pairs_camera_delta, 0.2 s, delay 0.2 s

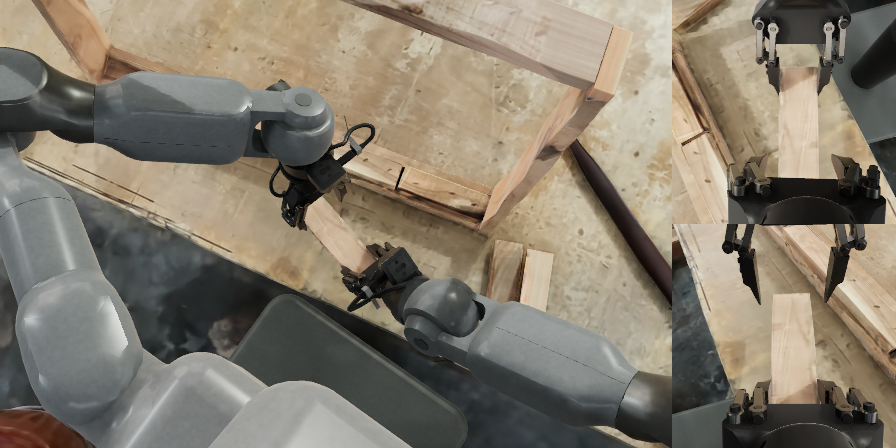R 33 58 1250, -35 -20 91, 77 -62 16, 51. L -23 -17 1223, 13 39 91, -76 63 -16, 74. Camera 1310, 0 -25 -97

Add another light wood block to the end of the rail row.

R: position x=+1 y=-1 z=+0 rotation rx=+0.1 ry=+0.1 rz=-0.1 grip=-41 | L: position x=+9 y=+13 z=+9 rotation rx=+0.2 ry=+0.0 rz=+0.2 grip=+1
